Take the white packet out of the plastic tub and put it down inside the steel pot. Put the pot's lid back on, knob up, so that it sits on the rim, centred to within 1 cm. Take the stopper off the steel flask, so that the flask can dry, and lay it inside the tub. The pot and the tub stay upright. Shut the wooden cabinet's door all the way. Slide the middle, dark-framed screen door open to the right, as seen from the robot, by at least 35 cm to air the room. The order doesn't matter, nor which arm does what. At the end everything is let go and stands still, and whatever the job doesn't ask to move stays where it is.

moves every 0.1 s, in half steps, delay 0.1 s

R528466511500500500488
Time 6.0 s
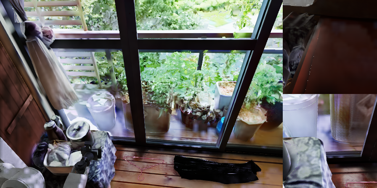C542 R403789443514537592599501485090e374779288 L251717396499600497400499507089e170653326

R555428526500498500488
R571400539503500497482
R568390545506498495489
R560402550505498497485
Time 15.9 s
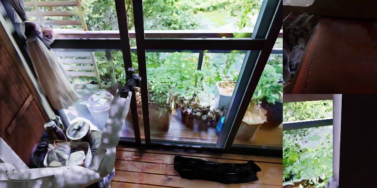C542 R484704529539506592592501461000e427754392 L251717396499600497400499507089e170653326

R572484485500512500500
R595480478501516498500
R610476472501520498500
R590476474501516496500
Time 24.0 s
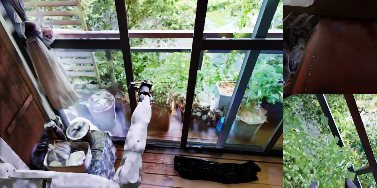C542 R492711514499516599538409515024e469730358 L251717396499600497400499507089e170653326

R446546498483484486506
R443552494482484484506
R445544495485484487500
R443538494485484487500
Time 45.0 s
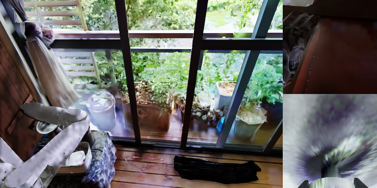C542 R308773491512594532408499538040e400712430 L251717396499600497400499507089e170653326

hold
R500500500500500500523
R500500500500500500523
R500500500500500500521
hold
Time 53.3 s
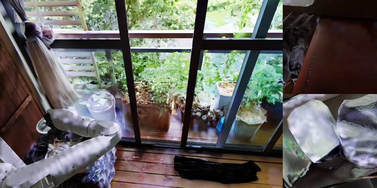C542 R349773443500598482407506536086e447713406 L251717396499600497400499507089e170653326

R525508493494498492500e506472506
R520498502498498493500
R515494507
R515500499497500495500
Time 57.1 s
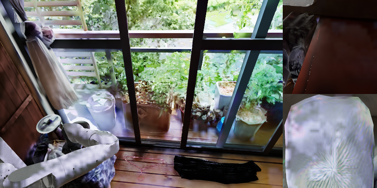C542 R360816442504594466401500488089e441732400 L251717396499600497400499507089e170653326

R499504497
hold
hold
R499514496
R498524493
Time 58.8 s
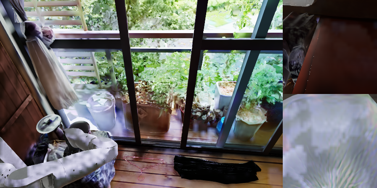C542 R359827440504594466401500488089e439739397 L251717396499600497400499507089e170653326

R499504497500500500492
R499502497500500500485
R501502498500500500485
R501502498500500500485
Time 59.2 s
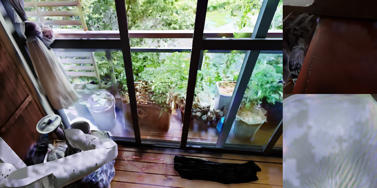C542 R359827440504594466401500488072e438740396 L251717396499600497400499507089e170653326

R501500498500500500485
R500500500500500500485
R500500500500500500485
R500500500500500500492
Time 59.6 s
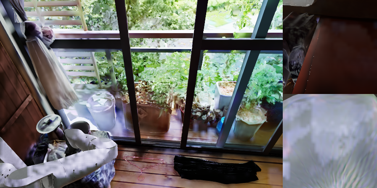C542 R359827439504594466401500488061e438740396 L251717396499600497400499507089e170653326

R500500500500500500492
R500500500500500500492
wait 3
R503480509
R505460516
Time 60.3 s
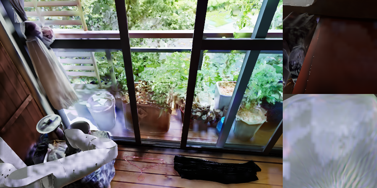C542 R359828439504594466401500488061e438740396 L251717396499600497400499507089e170653326

R505448523
R506440533
R510420526
R507402517
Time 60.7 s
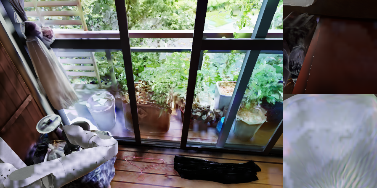C542 R359818442504594465401500487061e440735399 L251717396499600497400499507089e170653326

R501384511
R502376513
R500380513502508501490e526418523
R502388513502514501490e526418519
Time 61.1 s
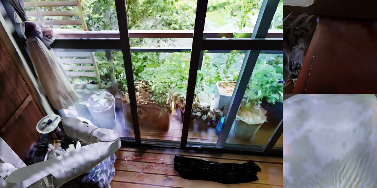C542 R359797442503593465401499488061e445724402 L251717396499600497400499507089e170653326

R505398516503526499490
R505410516500536500490
R507436525500540500490
R509456530501540498490
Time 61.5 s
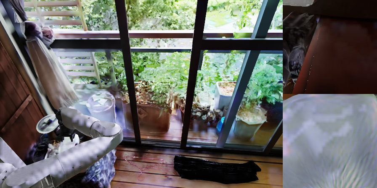C542 R359778445496593465400499508061e449712404 L251717396499600497400499507089e170653326

R507474538501540498490e508472502
R504482545500540500490e505476504
R507482557502540501490
R507488557500540500490
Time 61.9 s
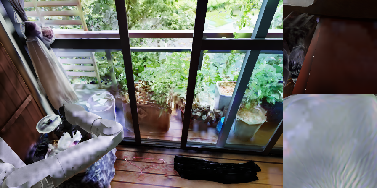C542 R360775451488593466406500533061e451709403 L251717396499600497400499507089e170653326

R505494556500540500490
R503496556500540500490
R498496554501540503490
R496496551500540500490
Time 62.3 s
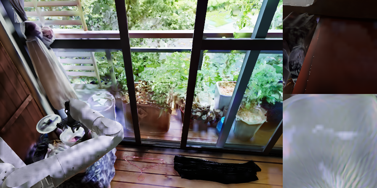C542 R362773464478593472421500562061e451708404 L251717396499600497400499507089e170653326

R493498548500540500490
R489500547499538502490
R487500546499538502490
R489502547500540500490
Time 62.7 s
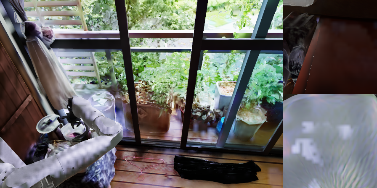C542 R361773474471593480442500582061e449709405 L251717396499600497400499507089e170653326

R487502546500540500490
R485500546499540502490
R486502544499538502490
R487504542499538502490
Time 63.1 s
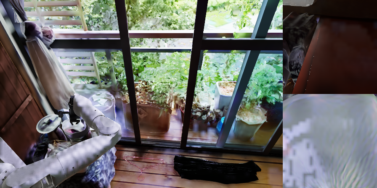C542 R359773483466594489469500595061e447711406 L251717396499600497400499507089e170653326

R488522532500534500490
R491538522500530500490
R492554506497520501490e486546491
R494562498496514501490e487548488
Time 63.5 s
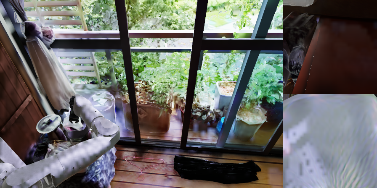C542 R357778490465593498492498600061e444716407 L251717396499600497400499507089e170653326

R497570495497508501490
R497570495
R499570497
R498572499
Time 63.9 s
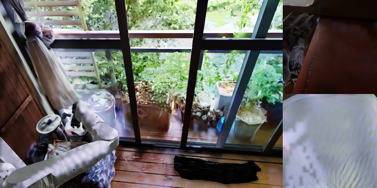C542 R357792489464593499497500600061e442724405 L251717396499600497400499507089e170653326

R496550499
R494552498
R496562501
R496550501
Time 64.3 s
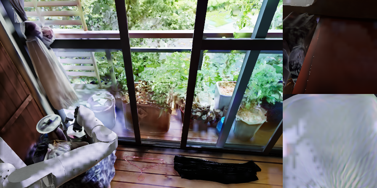C542 R357803490464593499497500600061e439729404 L251717396499600497400499507089e170653326

R497554495
R497562497
R496552501e476532497
R494544498e478530495
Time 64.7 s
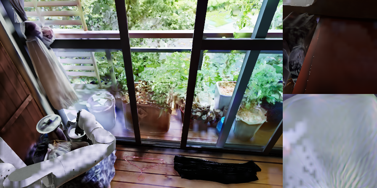C542 R358815490464593500497499600061e435733404 L251717396499600497400499507089e170653326

R492540498
R496536499
R497528501
R497522503
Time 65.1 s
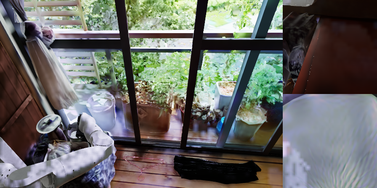C542 R357822489464593498497501600061e432738403 L251717396499600497400499507089e170653326

R498520508
R498516506
R499522502
R502528501
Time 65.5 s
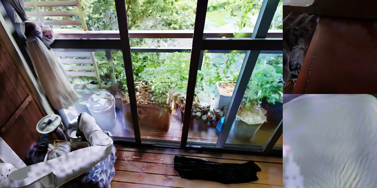C542 R357823490463593498497501600061e431738404 L251717396499600497400499507089e170653326

R501534503
R502538501
R503538499
R506536495
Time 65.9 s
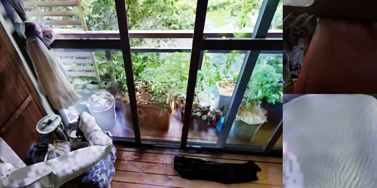C542 R356822491462592497497502600061e430738404 L251717396499600497400499507089e170653326

R506536494
R506538494
R506538494
R506538494
R506536494
R506536494
R501516496
R497496501
R494498500502500492490
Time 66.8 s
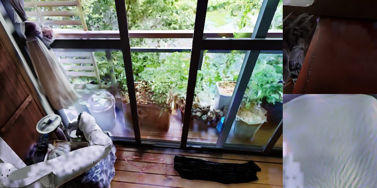C542 R356822492462593498497501600061e429738405 L251717396499600497400499507089e170653326

R489500496502498488490
R487504496501498492490
R484508497
R492506499
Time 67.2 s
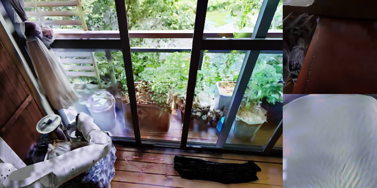C542 R356824491469595499497499600061e429738406 L251717396499600497400499507089e170653326

R497510501
R497512501
R499508502
R498508499
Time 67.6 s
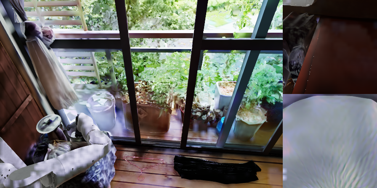C542 R355826491469595499497500600061e427738406 L251717396499600497400499507089e170653326

R496510501
R496506501
R496502499
hold
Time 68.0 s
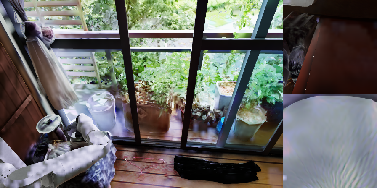C542 R355828491469595499497500600061e427739406 L251717396499600497400499507089e170653326

hold
hold
hold
R499500502499500502518
R499500502499500502518
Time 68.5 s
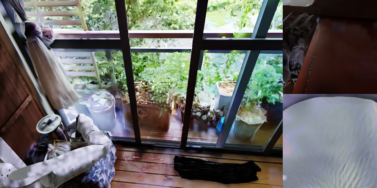C542 R355828491469595499496500600063e427739406 L251717396499600497400499507089e170653326

R500500500500500500512
hold
hold
hold
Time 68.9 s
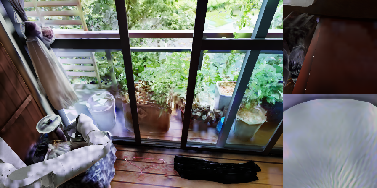C542 R355827491468595499496500600077e427739406 L251717396499600497400499507089e170653326

hold
R499492502
R499484504
R500478506
R501474509
R501470511
R499466510
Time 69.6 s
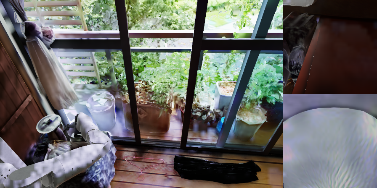C542 R353824492468595499495500600077e427738406 L251717396499600497400499507089e170653326

R509444505
R523422501
R537402497501498498500
R545392496503494497500
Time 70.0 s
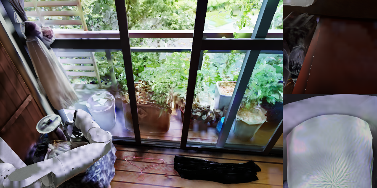C542 R354813491468595497494501600077e432733407 L251717396499600497400499507089e170653326

R540392486504488495500
R533396477504484493500e548454488
R520410469506476487500e536458493
R508424461507470485500
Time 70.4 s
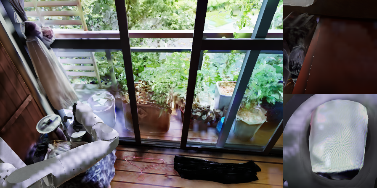C542 R361792487473596496485499599077e442723405 L251717396499600497400499507089e170653326

R503436453505466483500
R493430456505464485500
R486428466507466483500
R477430472509466484500
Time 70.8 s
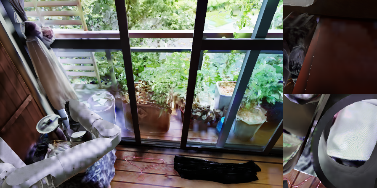C542 R361781478484598494464500593077e446715405 L251717396499600497400499507089e170653326

R465438478514466483500
R457444482516468484500
R444448486516468484500
R438450489516466484500
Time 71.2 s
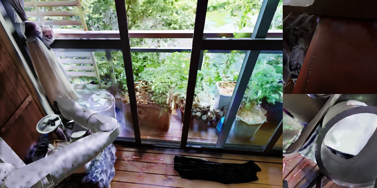C542 R355768473498600501442498581077e444706410 L251717396499600497400499507089e170653326

R435452494516466484500
R433454493516466484500
R429458500516468484500
R427464504515468486500
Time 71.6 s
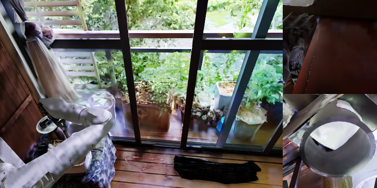C542 R343760471509599512425498566077e436699418 L251717396499600497400499507089e170653326

R449478503509478492500
R451486508508482494500
R443490515511480493500
R439492520513480492500
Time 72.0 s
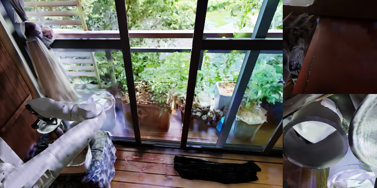C542 R331755473512597521415499552077e426695424 L251717396499600497400499507089e170653326

R429492519510480495500
R425496524509482497500
R434500529508486494500e438512522
R459500516506490495500e460516513
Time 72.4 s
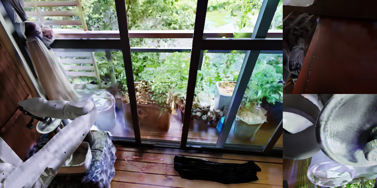C542 R320754477512595529409499542077e416693429 L251717396499600497400499507089e170653326

R467506511500496500492
R469510511497500501492
R474508521500502500491
R474506515500500500495
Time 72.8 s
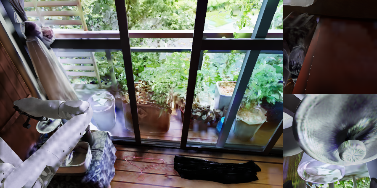C542 R312755480513594531408500539069e408695431 L251717396499600497400499507089e170653326

R478506510
R479506506
R485504508
R487504508
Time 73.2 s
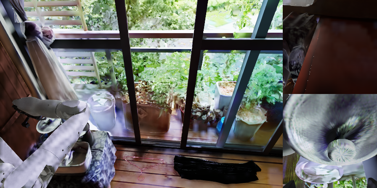C542 R309755483513594531408500539064e404696433 L251717396499600497400499507089e170653326

R487504508
R485504508
R490502505
R496502501
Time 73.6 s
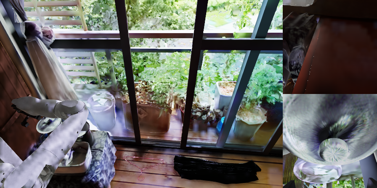C542 R306756485513594531408500539064e401696433 L251717396499600497400499507089e170653326

hold
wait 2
R503528511
R507550519
R510546516
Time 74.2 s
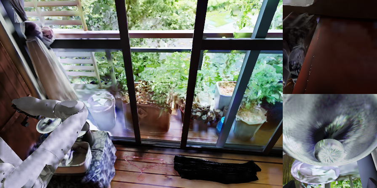C542 R306758487512594532408499539064e401698433 L251717396499600497400499507089e170653326

R508542509e498540493
R503534511e496544492
R503536511
R506536506
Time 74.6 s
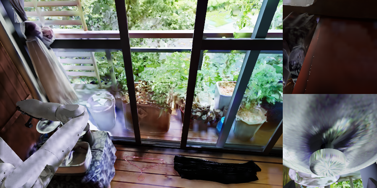C542 R307765490512594532408499539064e400704432 L251717396499600497400499507089e170653326

R503518503
R501510504
R501512504e497526495
R502514507e498530493
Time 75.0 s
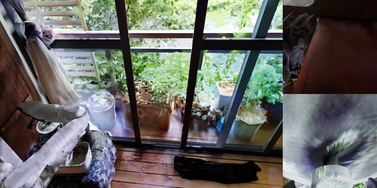C542 R308769491513594532408499539064e400707431 L251717396499600497400499507089e170653326

R502522501
R504522501
R503516503
R501510503
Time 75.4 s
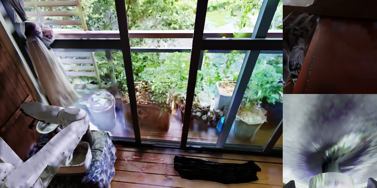C542 R308772491513594531408499539064e400711430 L251717396499600497400499507089e170653326

R500506500e497516495
Re499514496
R501504498498500499460
R503502499501500498460
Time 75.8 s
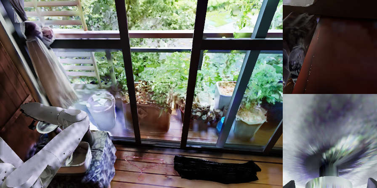C542 R308773492512594532408499539056e399713430 L251717396499600497400499507089e170653326

R502502501501500498460
R500502500500500500461
R501500498500500500461
R500500500500500500461
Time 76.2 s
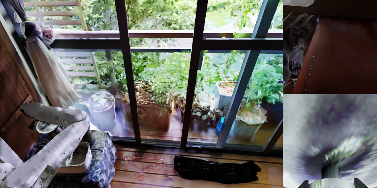C542 R308774492513594531408499539040e399713430 L251717396499600497400499507089e170653326

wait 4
R499480504
R498460508
R501436509
R500410513
R523422493
